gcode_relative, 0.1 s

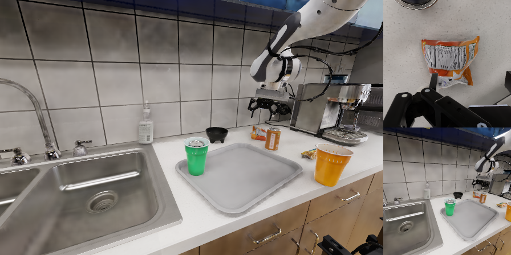R 752 -215 124, 24 -5 -97, 59 80 11, 83. Camera 83 388 332, 91 -30 -30, -31 -95 0

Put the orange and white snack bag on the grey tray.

G91 G1 X0.3 Y-2.3 Z-0.2 A-0.3 B0.0 C0.4 S83.2
